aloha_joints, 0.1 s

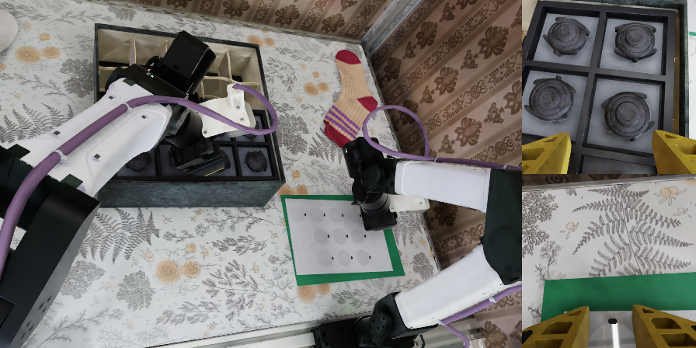R joints -1 99 40 -32 44 92, 238 -427 22, -2 -70 -71, -100 5 -2, 26. L joints -34 106 78 -30 27 39, 332 -15 134, 12 -64 -76, -99 -17 -2, 49. Camera 2 197 723, 39 -41 -82, -18 -91 38
[-0.600, 1.850, 1.365, -0.526, 0.474, 0.681, 0.52, -0.017, 1.724, 0.705, -0.552, 0.773, 1.606, 0.28]

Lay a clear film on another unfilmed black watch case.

[-0.633, 1.783, 1.290, -0.402, 0.402, 0.549, 0.52, -0.017, 1.724, 0.705, -0.552, 0.773, 1.606, 0.27]
